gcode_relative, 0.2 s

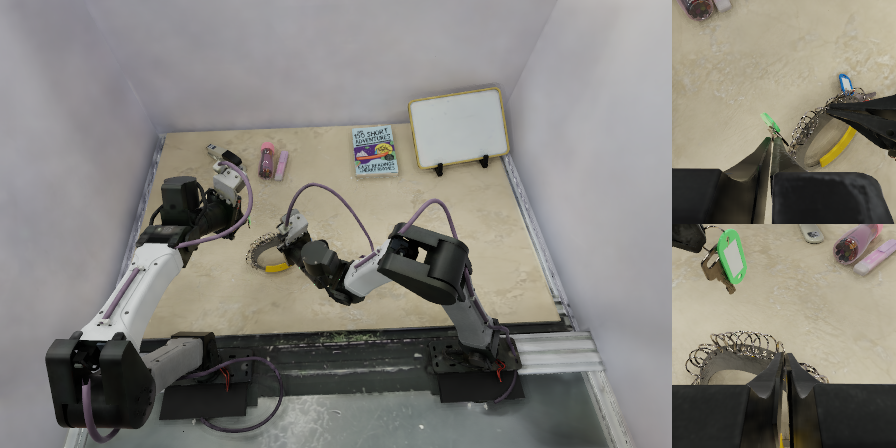R 298 142 92, 78 62 -11, 62 -78 1, 2. L 310 223 163, 67 -46 -58, -57 -82 0, 2. Camera -149 13 879, 52 -2 -86, -4 -100 -1

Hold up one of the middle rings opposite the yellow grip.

T1 G91 G1 X0.0 Y0.0 Z0.0 A0.0 B0.0 C0.0 S0.0
T2 G91 G1 X0.2 Y-0.2 Z0.6 A0.0 B-0.4 C-0.2 S0.0
